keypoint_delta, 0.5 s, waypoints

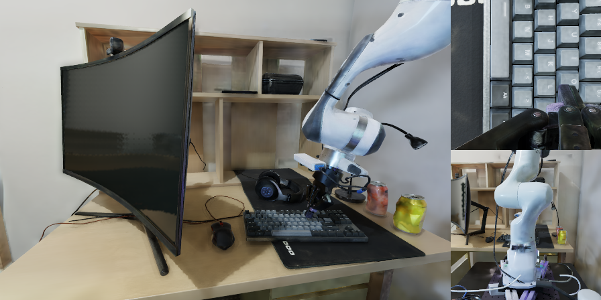R 275 306 542, -33 94 0, 2 0 100, 0. Camera 367, 0 18 98, 100 -1 0

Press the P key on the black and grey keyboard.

R498524502498500504498500495
